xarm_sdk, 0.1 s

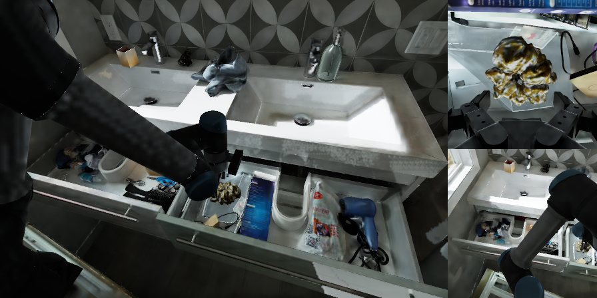R 443 -309 -181, -7 0 -100, -100 0 7, 85. Camera 18 -502 480, 66 25 -71, 29 -95 -6
arm.set_servo_cartesian([443.5, -308.8, -181.2, 175.9, 0.2, -90.1])
arm.set_gripper_position(846)

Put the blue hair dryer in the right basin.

arm.set_servo_cartesian([444.4, -360.9, -108.8, 178.7, -0.6, -89.3])
arm.set_gripper_position(845)
